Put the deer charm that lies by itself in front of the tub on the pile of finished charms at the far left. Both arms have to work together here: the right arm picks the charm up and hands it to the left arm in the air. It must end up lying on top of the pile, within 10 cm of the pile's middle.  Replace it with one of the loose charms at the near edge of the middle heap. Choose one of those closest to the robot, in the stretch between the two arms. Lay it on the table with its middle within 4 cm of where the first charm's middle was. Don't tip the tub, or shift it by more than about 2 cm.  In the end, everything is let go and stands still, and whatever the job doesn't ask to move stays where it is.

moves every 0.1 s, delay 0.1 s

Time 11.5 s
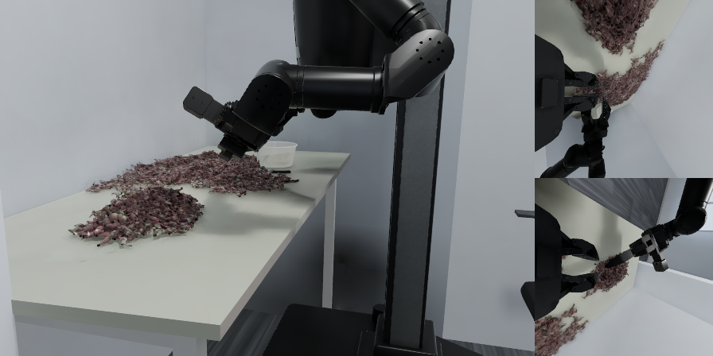C512 R481543547449544426414471542028e597500615 L474543535479534592548422540010e561497466

R525515536516492486500e496496533 L448505454493498496491e447511472
R523519533517491485500 L446506458492498495491e442508472
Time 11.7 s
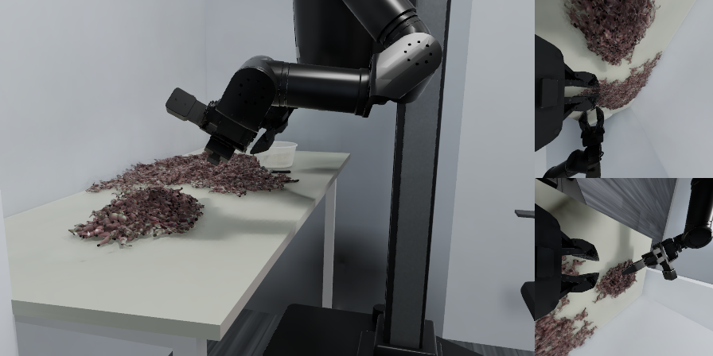C512 R487547555459557429409477534028e597500620 L465544527479538590544422543010e553499461

R525520533517491485500 L445508457491498494491
R527522536517491486500 L444506458492498494491
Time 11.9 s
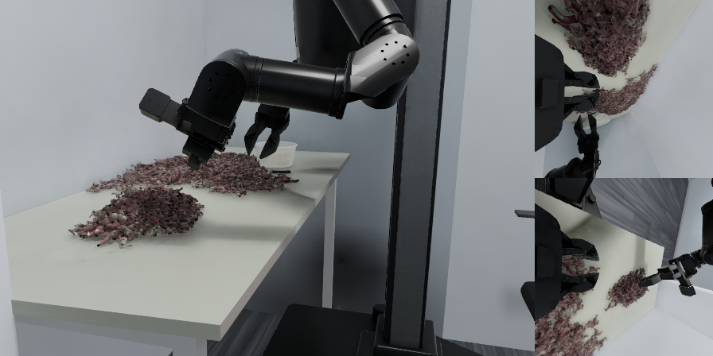C512 R491551560468567433405482527028e595500624 L457546520480543588541422548009e544500457

R530524537516491487500 L445505459493498494491
R531524537515492487500 L447505461493498494491
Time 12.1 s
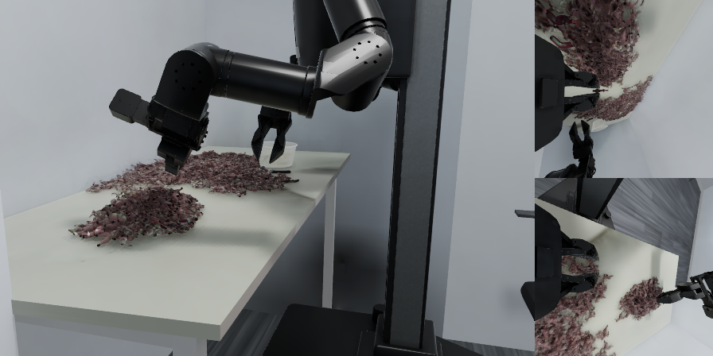C512 R498556567480577440402490519028e593500629 L447548512481549585537423552009e532500454

R524519528511494491500 L460504471494499495491
R515513519507496495500 L472502480496499497492e468484485
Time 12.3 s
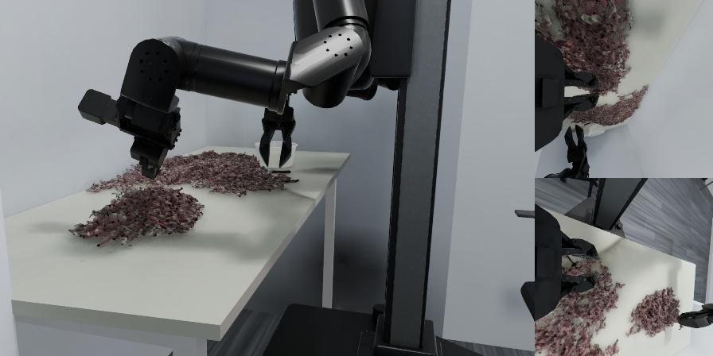C512 R505561575492585448401498512028e591499633 L435549503482555582532425557009e519497450

R507507510503499497500 L487501491e485489490
R502502504 L495502494
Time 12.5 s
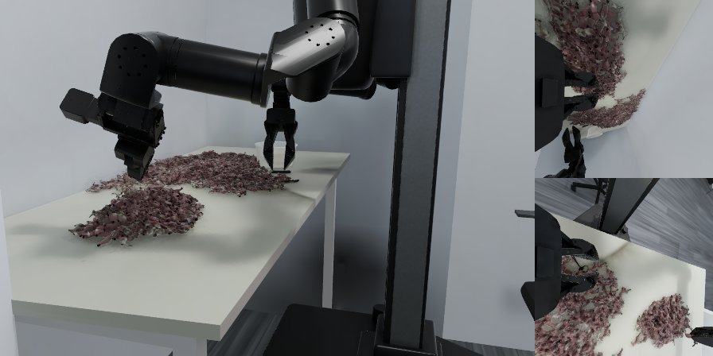C512 R506562577494586449401500511028e591498635 L433549502483555582531425558009e516495448

hold
hold
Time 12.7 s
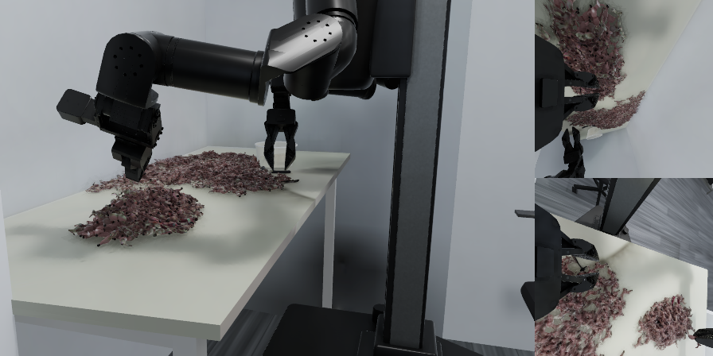C512 R507562577495586450401500511028e591498635 L433550501483556581531425558009e515494447

hold
hold
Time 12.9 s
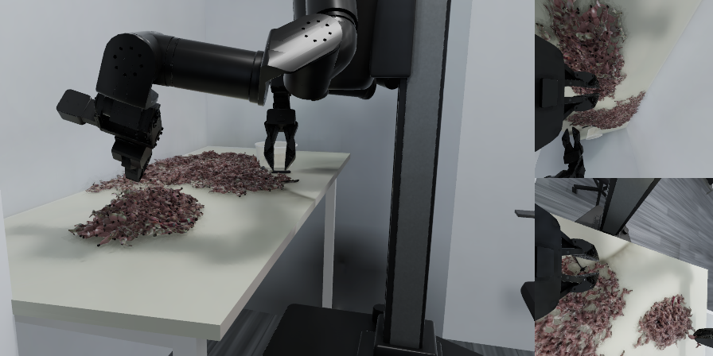C512 R507562577495586450401500511028e591498635 L433550501483556581531425558009e515494447

hold
hold
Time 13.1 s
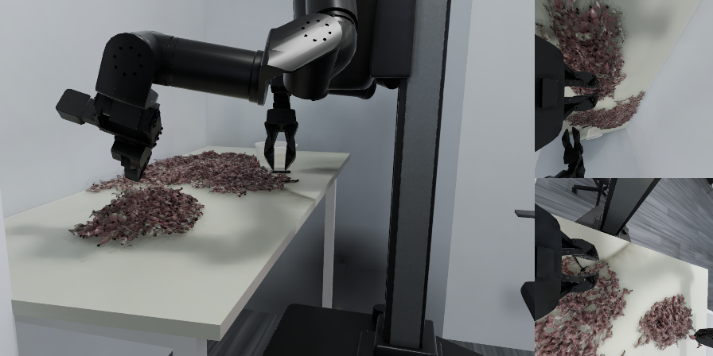C512 R507562577495586450401500511028e591498635 L432549501483556581531425558009e515494447

hold
hold
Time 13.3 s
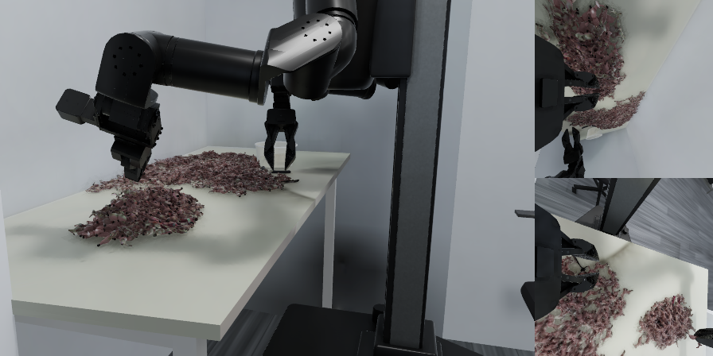C512 R507562577495586450401500511028e591498635 L432549501483556581531425558009e515494447

R500509498500502500500 L500502500
R501518496500504500500 L500504500
R504523492500503499500 L501510500
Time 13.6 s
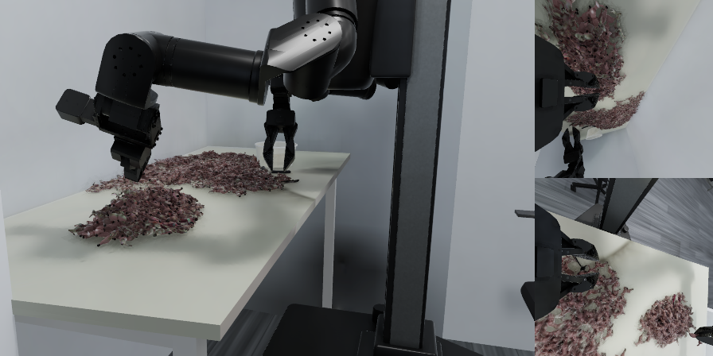C512 R506565577492586450401499514028e591498634 L432550501483556581531425558009e515494447

R503523490500502499500 L501514500
R501518491 L502515501e500495495
